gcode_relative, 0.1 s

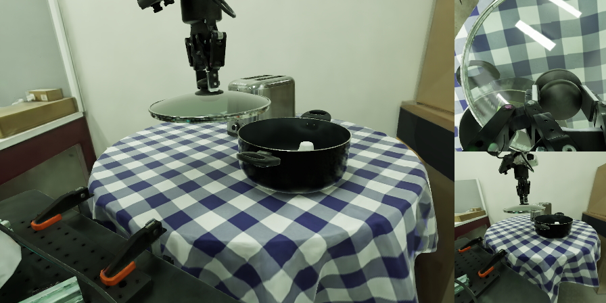R 425 -62 217, -3 -1 -100, 45 89 -2, 48. Camera -9 -398 288, 77 52 -37, 55 -84 -5

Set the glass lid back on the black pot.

G91 G1 X15.2 Y-21.9 Z-3.7 A0.0 B-0.1 C-0.1 S7.1
